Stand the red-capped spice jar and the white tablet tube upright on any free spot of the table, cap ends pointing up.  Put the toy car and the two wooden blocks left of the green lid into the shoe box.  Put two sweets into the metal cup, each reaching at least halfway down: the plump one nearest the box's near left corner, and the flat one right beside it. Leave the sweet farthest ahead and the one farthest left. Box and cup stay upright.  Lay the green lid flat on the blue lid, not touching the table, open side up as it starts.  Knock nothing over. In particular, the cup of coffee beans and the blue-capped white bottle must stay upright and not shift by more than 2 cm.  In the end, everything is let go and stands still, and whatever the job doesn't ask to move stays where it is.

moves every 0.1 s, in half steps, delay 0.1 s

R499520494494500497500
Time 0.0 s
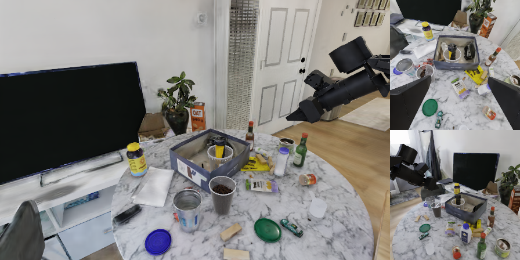C527 R573561388445563555570499571086

R496542486487502491500
R495582474476504483500
R494608466469504477500
R497630458463508472500
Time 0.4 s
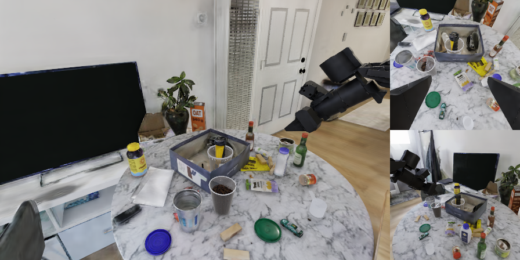C527 R573572384451573548571501570086

R497634454462510470500
R498636450462508470478
R500636448464508470478
R504632443464508470471
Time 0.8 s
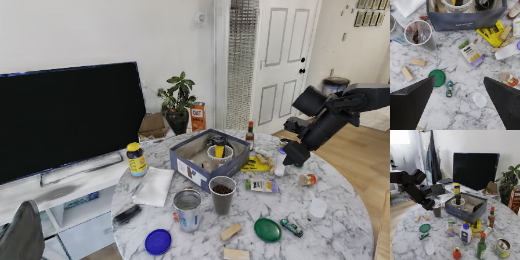C527 R572599375471591529576504565065

R507630437464510470490
R512620442471508471491
R512612446475508473508
R508582467484506484500
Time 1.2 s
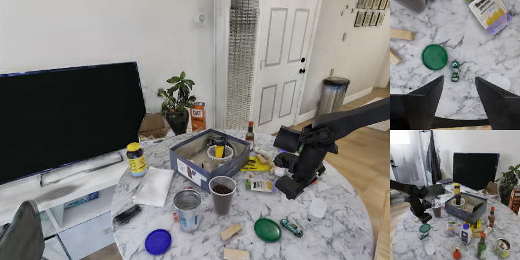C527 R574624363492599509580501560047

R506558483493502493500
R502528498
R500510500
hold
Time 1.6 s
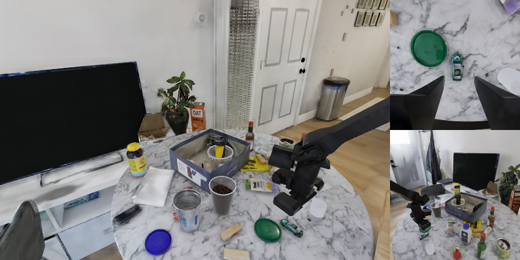C527 R575634359497600503581500559046

hold
R498514502498500498500
R498530502
R498552500496498496500
R496568502496496496500
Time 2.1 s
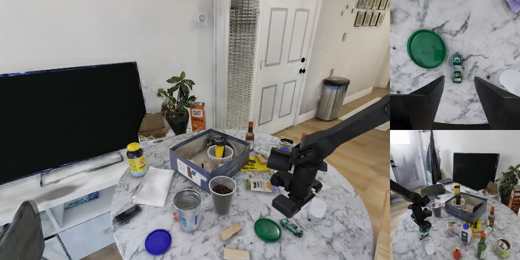C527 R574639360498600502581500559046

R496562502
R496550502
R500536502
R500528500
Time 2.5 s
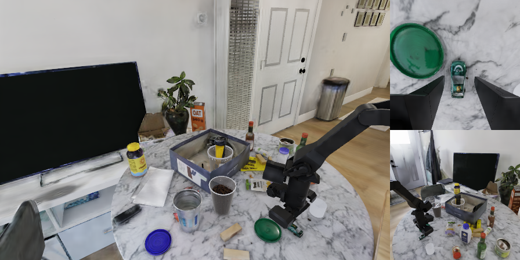C527 R574650360500600501580500560046

R500514500500502500460
R500506500500500500460
R500500500500500500470
R500500500500500500479
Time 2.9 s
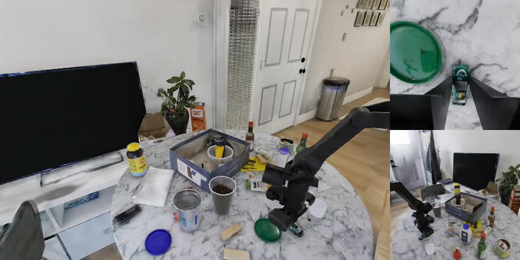C527 R573652360499600501580500560022

R500500500500500500479
R500500500500500500479
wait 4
R500482502
R498466504
R490464517500504500490
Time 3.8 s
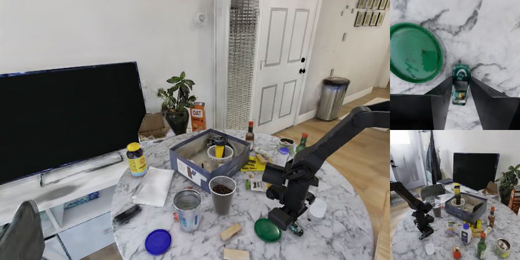C527 R573649360499600501580500560022

R487470530500506500490
R482486540500508502490
R481500542500510500490
R483502542502510500490
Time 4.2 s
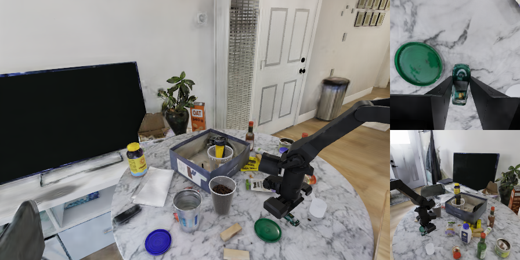C527 R571646366500600501583500556022

R487498542502508500490
R488496540500508500490
R489494542500508500490
R489512529
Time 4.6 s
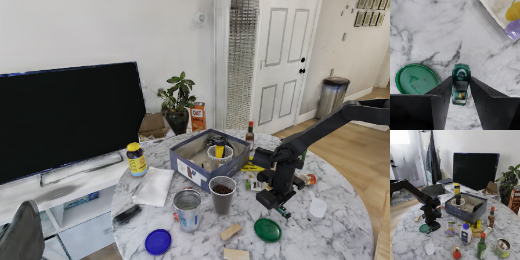C527 R568646375500600501586500550022

R494532519
R499536506500502500490
R500526502
R502514500
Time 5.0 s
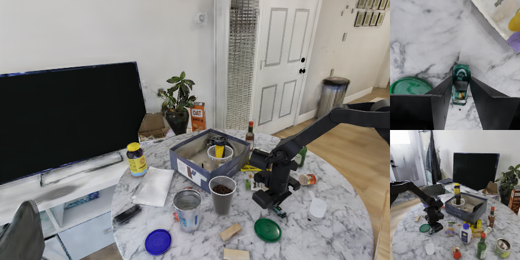C527 R567651377500600501587500550022

R502506500
hold
hold
R500500502500500500520
R500500500500500500520
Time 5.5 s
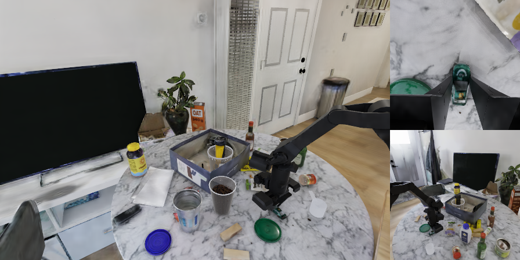C527 R567652377500600501587500549022

R500500500500500500518
hold
hold
hold
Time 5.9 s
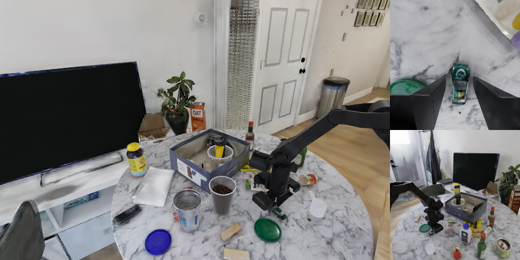C527 R567652377500600501587500549041

hold
R498484500
R500468500
R498450504494500497500
R500442504489500493500
R505450507478498486500
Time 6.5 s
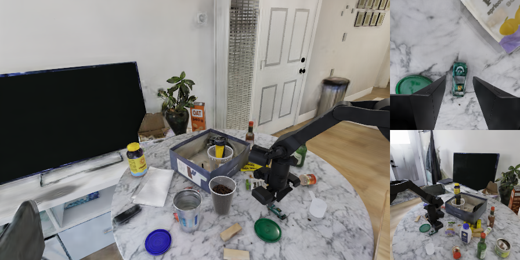C527 R567645378501600499587499549041

R509462509471498479500
R503470512474500481500
R505472509478500482500
R503476508480502486505
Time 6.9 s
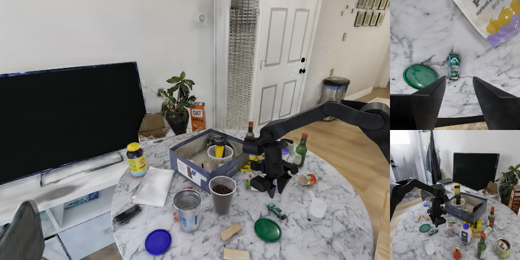C527 R568638380514597482587497549041

R505476507481502488505
R505478506483502490500
R505478506485502492500
R504496498487500491500
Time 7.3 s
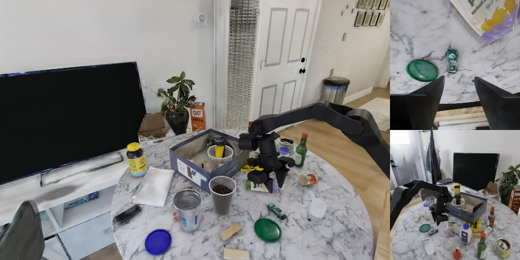C527 R569633382521593470587496549045

R505516491489500491500
R503516494495500494500
R500504498
hold
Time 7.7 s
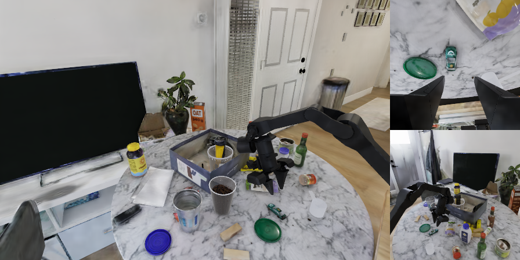C527 R569635381525590465587495549045

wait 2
R496514498
R492528497498502500500
R485550494496502500500
R481564494494504501500
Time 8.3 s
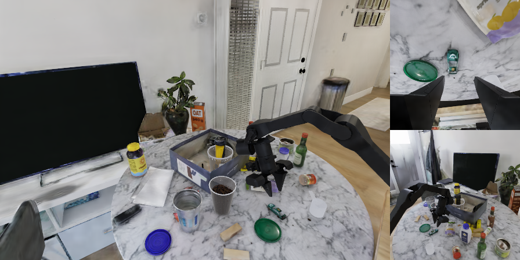C527 R568638381524590465587495549045

R488560497
R494550499
R498536498
R500526500
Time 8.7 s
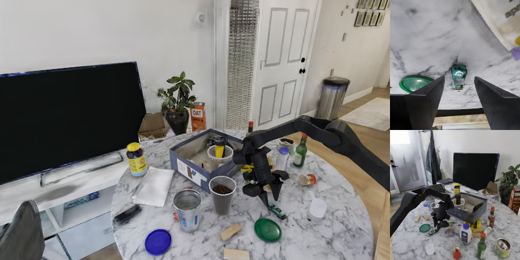C527 R566649380524590462588497548045

R500512502500500500460
R500504500500500500460
R502502500500500500469
R502502500500500500480
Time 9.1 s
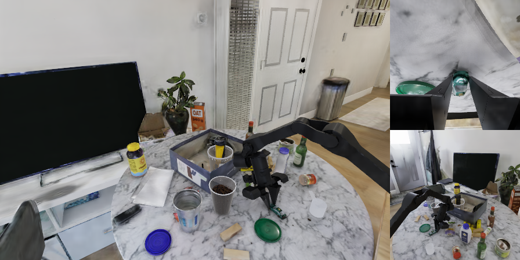C527 R566652380524590462588497547021

R500502500500500500480
R500500498500500500480
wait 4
R500480504
R499462508502500504490
R497428529514502517490
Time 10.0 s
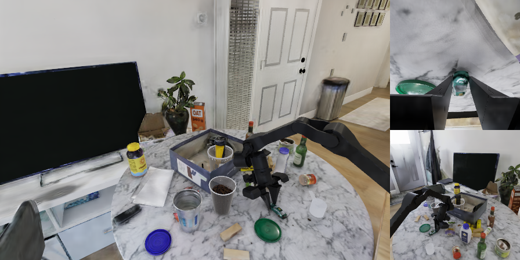C527 R566648380523590463588497547021

R495406547523502526490
R494394567536502536490
R489390578547502543490
R473394580557504544490
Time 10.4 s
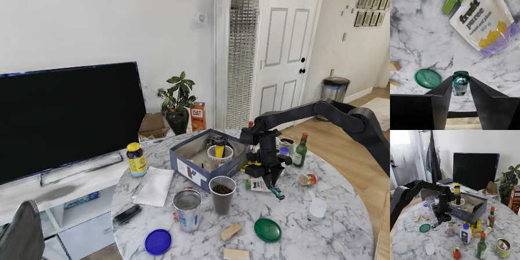C527 R565631390505598479589506546021

R462396573561508541490
R449398564561512541490
R441394563557514544490
R452396574548514549490
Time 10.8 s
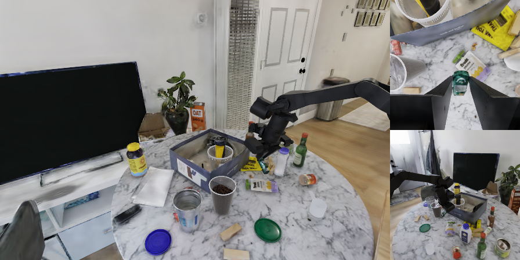C527 R557610405475595521588514545021

R468398586538512552490
R479432599527496539490
R482460607523482526490
R466504605525466507490
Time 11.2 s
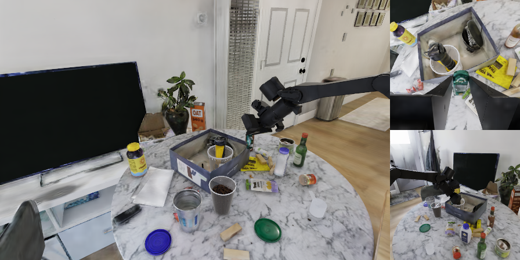C527 R550594423450575543583529547021

R451532600528458497490
R449558582525456487490
R460568571520460484490
R483576560514472478490
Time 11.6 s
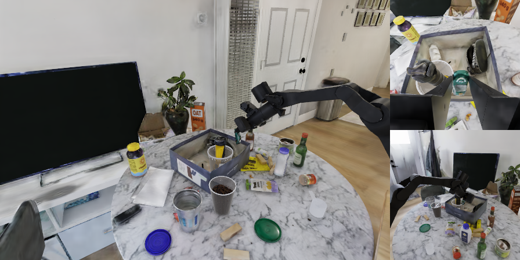C527 R541602441440570539567517572021

R502578554507482475490
R521574544499494474490
R534570534495504474490
R523564522496508482490
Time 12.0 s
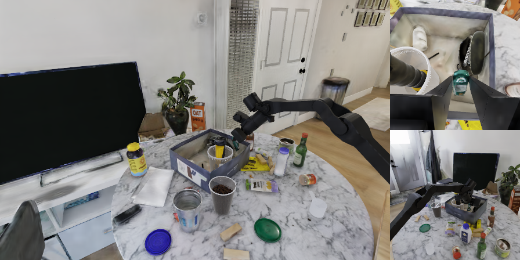C527 R543620452451580535561503579021

R508560513497510488490
R499544508499506494490
R497528506
R499512506
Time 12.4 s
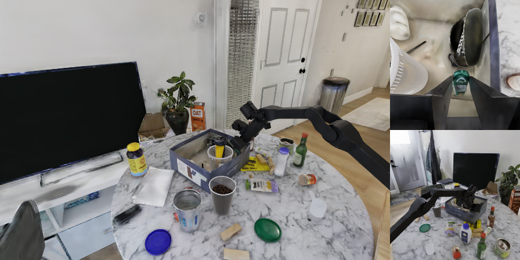C527 R545629453457583536565501576021

R500504502
hold
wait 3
R500498500500500500514
R502500502500502500514
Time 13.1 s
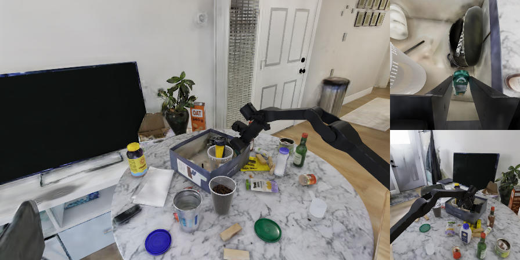C527 R545630454457583536565500576021

R500500500500500500513
hold
hold
hold
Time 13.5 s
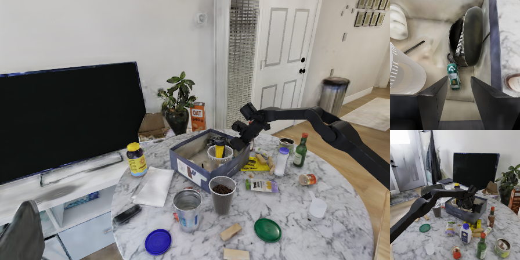C527 R545630454457583536565500576034

hold
R503480494500498500500
R509462489502496498500
R508450467505478491500
R504448449510462485500
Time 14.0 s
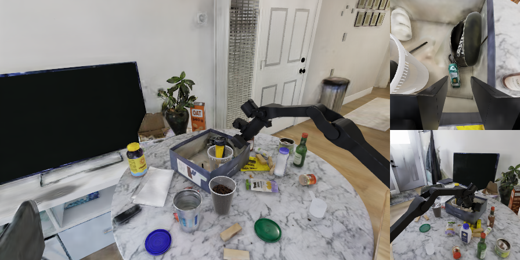C527 R546625452457583536562499578034

R496460434514446482500
R488472427516440480500
R483486423518438480500
R481492424520438482500
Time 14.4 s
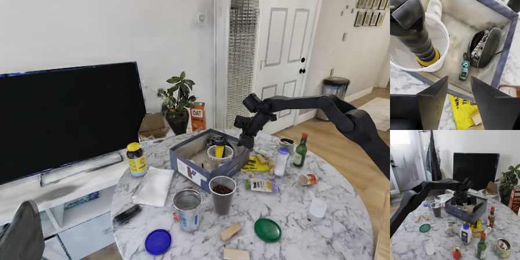C527 R544616437455585527524482596034

R481498418522436481500
R480500416524434481500
R478500410526434481500
R479502408526434481500
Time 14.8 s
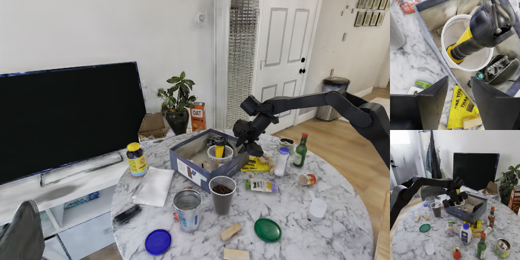C527 R540616423455587521482469593034

R481504406528434481500
R481506406528434481500
R483506407530432482500
R485508405530432482500
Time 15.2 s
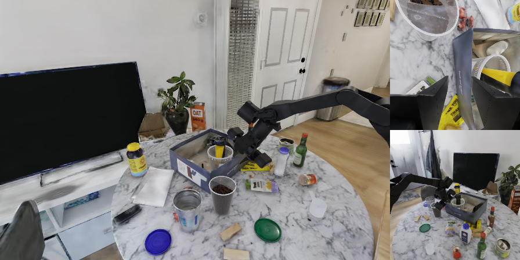C527 R536616404457589517439458567034

R487510407528432485500
R489514407528432485500
R492514408529432487506
R494514412527432487506
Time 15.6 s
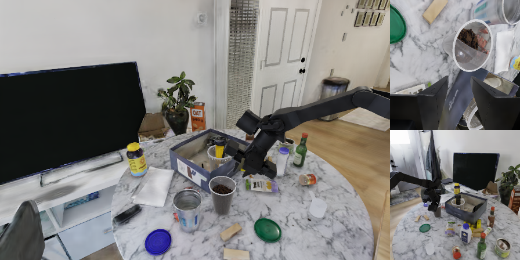C527 R533618382458590514411456515036

R496516414527434489505
R499518418527434489500
R501520417527434489500
R500522415527432489500
